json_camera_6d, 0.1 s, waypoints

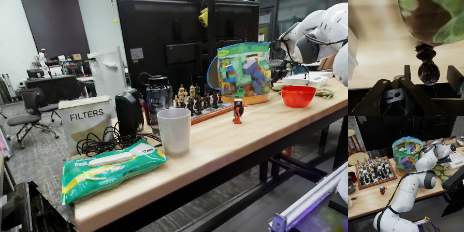R 666 -234 1223, -31 61 73, -85 17 -50, 56. Camera 277, -9 -95 -31
{"arm": {"position": [0.666, -0.234, 1.223], "rotation": [0.425, 0.774, -0.469, -0.852, 0.168, -0.496], "gripper": 0.056}}

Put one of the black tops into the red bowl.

{"arm": {"position": [0.666, -0.234, 1.224], "rotation": [0.426, 0.773, -0.470, -0.853, 0.170, -0.494], "gripper": 0.056}}
